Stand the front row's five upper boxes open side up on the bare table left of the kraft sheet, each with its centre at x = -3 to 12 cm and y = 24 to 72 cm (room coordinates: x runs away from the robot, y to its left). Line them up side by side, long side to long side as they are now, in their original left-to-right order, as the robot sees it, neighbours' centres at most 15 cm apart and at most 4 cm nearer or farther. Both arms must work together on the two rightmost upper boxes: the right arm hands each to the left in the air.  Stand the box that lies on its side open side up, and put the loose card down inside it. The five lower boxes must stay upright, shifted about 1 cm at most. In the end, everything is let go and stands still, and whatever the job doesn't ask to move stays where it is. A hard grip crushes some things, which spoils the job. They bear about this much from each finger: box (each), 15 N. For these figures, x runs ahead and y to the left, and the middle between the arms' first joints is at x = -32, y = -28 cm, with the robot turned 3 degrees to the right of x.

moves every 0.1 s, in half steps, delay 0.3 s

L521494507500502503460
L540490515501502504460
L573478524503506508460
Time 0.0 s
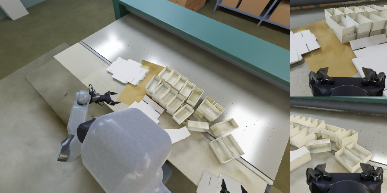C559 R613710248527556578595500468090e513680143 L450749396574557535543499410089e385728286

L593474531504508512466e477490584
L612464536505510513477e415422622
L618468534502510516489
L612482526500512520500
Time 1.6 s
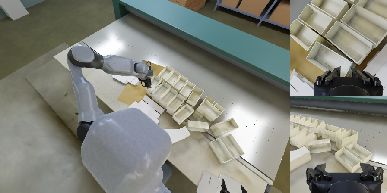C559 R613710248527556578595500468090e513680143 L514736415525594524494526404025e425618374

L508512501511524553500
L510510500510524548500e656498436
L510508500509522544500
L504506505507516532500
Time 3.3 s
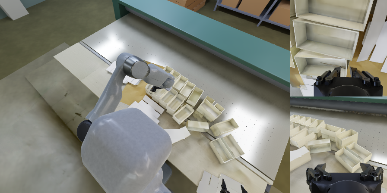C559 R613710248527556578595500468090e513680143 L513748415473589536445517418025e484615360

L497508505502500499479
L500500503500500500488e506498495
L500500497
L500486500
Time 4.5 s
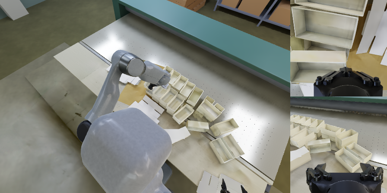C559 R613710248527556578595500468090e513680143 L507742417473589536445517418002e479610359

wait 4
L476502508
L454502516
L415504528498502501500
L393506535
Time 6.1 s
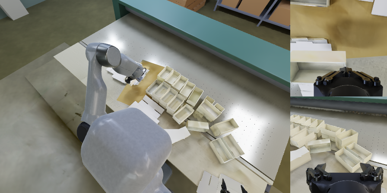C559 R613710248527556578595500468090e513680143 L461743432473590534442514420002e452604365

L372504547500500500500
L371504550498502501500
L369504550
L368502552501500502500e424528506
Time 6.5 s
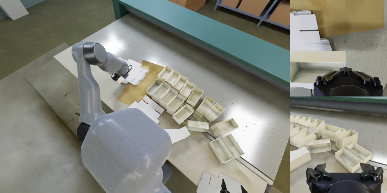C559 R613710248527556578595500468090e513680143 L434745440473590533441511420002e436606368

L369502550e421532506
L370504548500500500500
L370502551498500501500
L365502552500500503500
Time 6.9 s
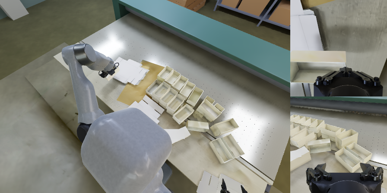C559 R613710248527556578595500468090e513680143 L408747449472591532439509421002e423611370

L365502555e437554507
L365502552501500504500e434562506
L368500552501500502500
L371498555501502502500
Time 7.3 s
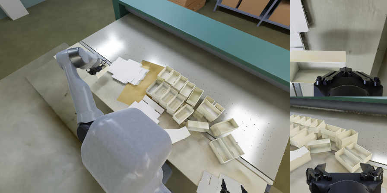C559 R613710248527556578595500468090e513680143 L382749458472591530438507422002e412620372

L369508554
L374516553502500503500
L407542540
L437560529e500620516
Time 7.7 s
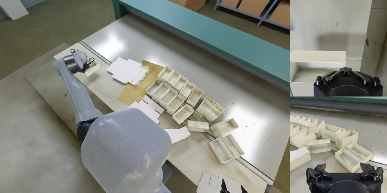C559 R613710248527556578595500468090e513680143 L356752466472592528436505423002e401635374

L474556515
L486538508
L496516508501502502514
L501506504500502500514
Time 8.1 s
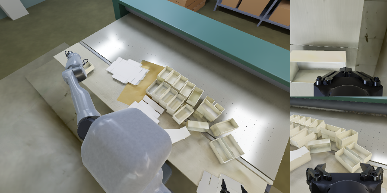C559 R613710248527556578595500468090e513680143 L340763472471591529436504423002e399656378

L500500503500500500510
hold
L502498503
L502498503
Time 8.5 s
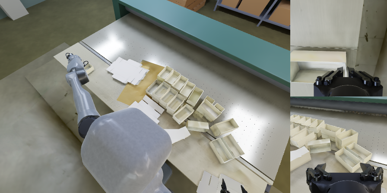C559 R613710248527556578595500468090e513680143 L339767473471591529436504423014e400663378

hold
hold
hold
hold
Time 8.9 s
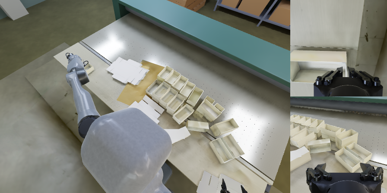C559 R613710248527556578595500468090e513680143 L339766473471591529436504423015e400662378

L506478495
L511456489
L528434478500500497509
L541422465499500496509
L584440457499500493506e465388452
L616466450498500494500e486400460
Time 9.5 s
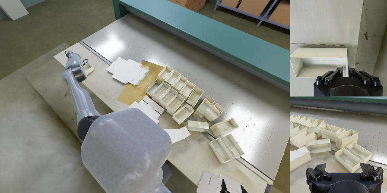C559 R613710248527556578595500468090e513680143 L340759472470591529436503424016e398653376

L636488444497502492500
L634492444495502494500
L630496442493502495500
L629494445496504495500
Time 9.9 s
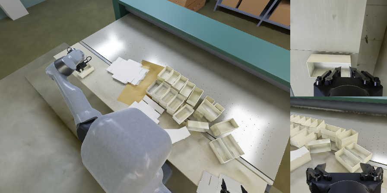C559 R613710248527556578595500468090e513680143 L357747465471591530436505423023e394632369

L632492445496504495500e508460481
L633490446496502495500e505470483
L636490450497502492500
L636488450496504495500
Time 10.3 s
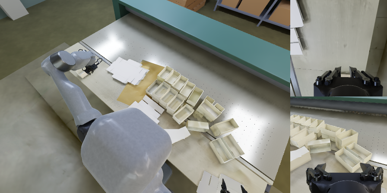C559 R613710248527556578595500468090e513680143 L382745455474592528436505423023e398620365

L631488450496504495500
L632490448496504495500e514490502
L627490449e514496505
L633490449496504495500
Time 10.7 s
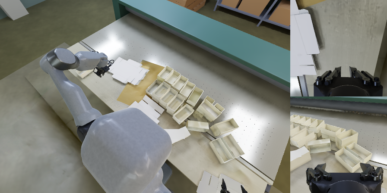C559 R613710248527556578595500468090e513680143 L409742445477594526436506424023e401614363

L632488448496504495500
L629486450498502497500
L629488450498502497500
L627488451496504495500e543502520
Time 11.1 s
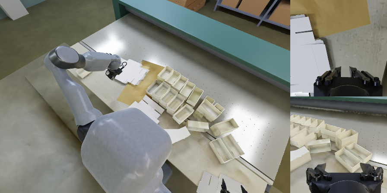C559 R613710248527556578595500468090e513680143 L435739436480595525435506424023e406612365

L626488450496504495500e549504520
L627488451
L627486451498504497500
L625488453
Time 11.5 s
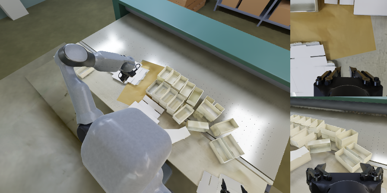C559 R613710248527556578595500468090e513680143 L461736426483596523435506424023e417611368

L624490457499502496500
L625494453
L621500451
L623504447499500498500
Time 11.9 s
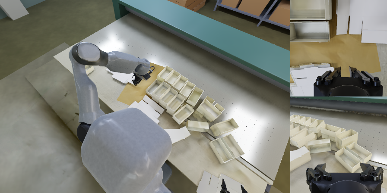C559 R613710248527556578595500468090e513680143 L487733416485597522434507425023e432610371

L613510450e606500483
L608514453e606500476
L578512470
L554512478
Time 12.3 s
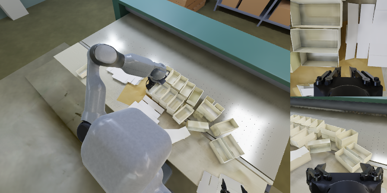C559 R613710248527556578595500468090e513680143 L512733404487597520434507425023e451611371

L527504492
L510500500e514492489
L501500504e505490491
L498498507
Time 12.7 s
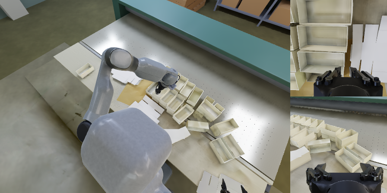C559 R613710248527556578595500468090e513680143 L526736397487597520434507425023e466612368

L499498506
L498498504
L498498504
hold
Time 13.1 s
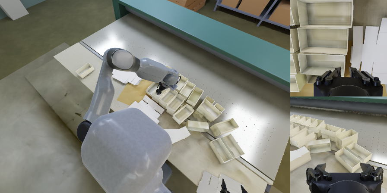C559 R613710248527556578595500468090e513680143 L527736397487597520434507425023e468612367

hold
hold
hold
L495524504500502497500
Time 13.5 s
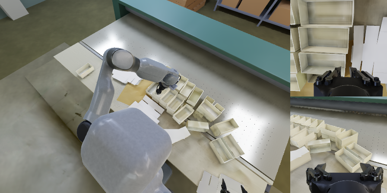C559 R613710248527556578595500468090e513680143 L527736398487597521434507425023e467612367

L492546509501502494500
L485568507
L486574508e525528509
L491562507e530520499
L493544511
L499524506500500500481
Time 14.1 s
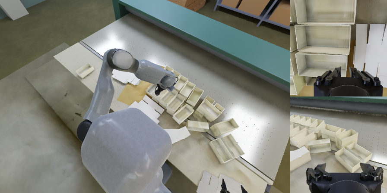C559 R613710248527556578595500468090e513680143 L526745400490597521434510426023e467616370

L500512500500500500481
L502502499500502500489e513492490
Le513492490
L500488500
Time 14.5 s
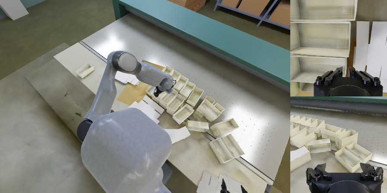C559 R613710248527556578595500468090e513680143 L524753401490597521434509426010e471619370

L500474500
L490452500
L479440499
L470440501e473448473
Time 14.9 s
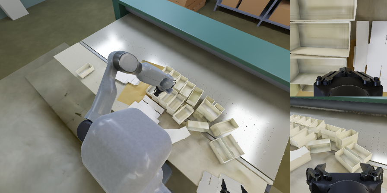C559 R613710248527556578595500468090e513680143 L524751401490597521433509426002e471617369

L466448499e475450471
L477472500
L492492496
L496502495
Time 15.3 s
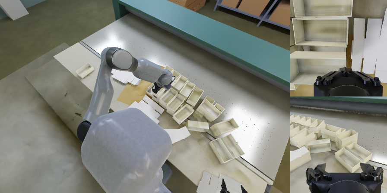C559 R613710248527556578595500468090e513680143 L520740402490597521433510426002e466610366

hold
hold
hold
hold
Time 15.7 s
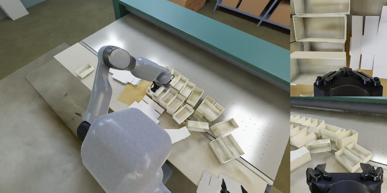C559 R613710248527556578595500468090e513680143 L518738402490597522433510426002e464607364

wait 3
L479502509
L457504516
L421506529500498500500
L399508533
L380512541498496501500
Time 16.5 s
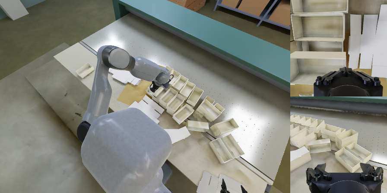C559 R613710248527556578595500468090e513680143 L516738402490597521433509426002e462606364

L375512542
L374512543
L374510540
L372510541497498500500
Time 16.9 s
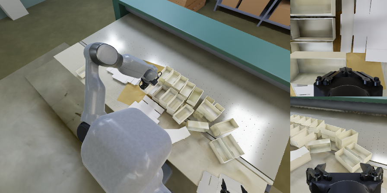C559 R613710248527556578595500468090e513680143 L495740410489597521433508426002e448604366

L374510543
L375510545
L376510546e408522496
L375510547500496500500e407528494
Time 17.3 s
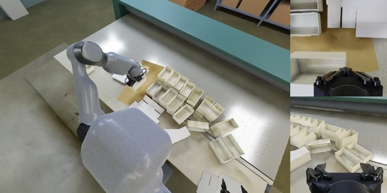C559 R613710248527556578595500468090e513680143 L469742418489598519433507426002e431604366

L375510545499494498500
L374508550
L373508551
L371508550500496500500
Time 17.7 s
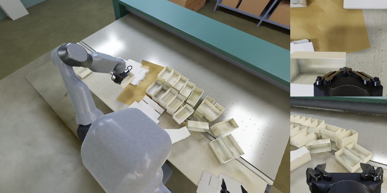C559 R613710248527556578595500468090e513680143 L443744427489598518434506425002e414608365

L371508550e439536494
L371508553e439542494
L374508550
L371506553501496502500
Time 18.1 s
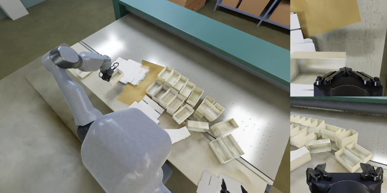C559 R613710248527556578595500468090e513680143 L418746436489598517435506425002e404612363

L368506552
L367506554e462558507
L365508552501496502500e461568508
L373518549
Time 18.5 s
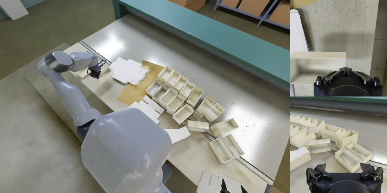C559 R613710248527556578595500468090e513680143 L393749445489598516435505424002e394620363

L379524549
L414550537
L447568526501496502500
L480560510e494566512
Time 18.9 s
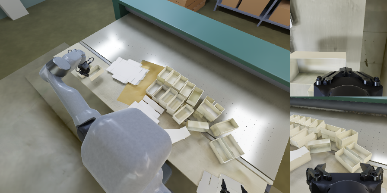C559 R613710248527556578595500468090e513680143 L368752453489598515435504424002e388634365

L488542507e497540505
L498520507502498499513
L498506504502498499513
L497500502502500499510
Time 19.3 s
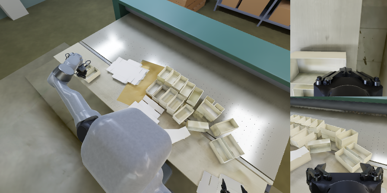C559 R613710248527556578595500468090e513680143 L359764457488598515436504423002e386648368

hold
hold
hold
hold
